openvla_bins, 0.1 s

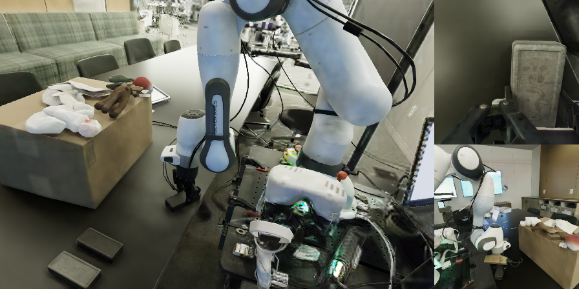R -121 197 871, -15 83 53, 64 49 -59, 52. Camera 666, 15 -83 -53

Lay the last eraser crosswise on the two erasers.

129 126 126 128 128 128 34
